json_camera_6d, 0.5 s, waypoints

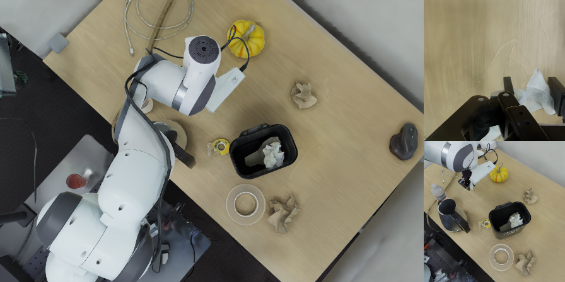R -49 -166 1235, -9 11 99, -65 74 -15, 39. Camera 1354, 0 -10 -99
{"arm": {"position": [-0.049, -0.166, 1.235], "rotation": [0.751, 0.660, -0.007, -0.654, 0.743, -0.146], "gripper": 0.039}}

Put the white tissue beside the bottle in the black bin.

{"arm": {"position": [0.023, -0.087, 1.072], "rotation": [0.505, 0.608, -0.612, -0.808, 0.583, -0.088], "gripper": 0.000}}
